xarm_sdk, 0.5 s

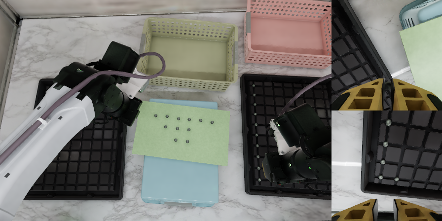R 181 -229 111, 0 1 -100, 9 -100 -1, 18. L 341 138 113, 15 -8 -99, -50 -87 -1, 7. Camera 145 32 694, 32 0 -95, -3 -100 -1
right.set_servo_cartesian([181.3, -229.0, 110.6, -179.7, -0.2, 5.0])
right.set_gripper_position(162)
left.set_servo_cartesian([341.0, 137.5, 113.5, -179.7, -9.7, -29.8])
left.set_gripper_position(63)

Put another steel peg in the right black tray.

right.set_servo_cartesian([209.3, -198.5, 142.3, -180.0, 0.4, 13.1])
right.set_gripper_position(158)
left.set_servo_cartesian([369.5, 210.9, 141.6, -179.8, -11.8, -24.0])
left.set_gripper_position(21)
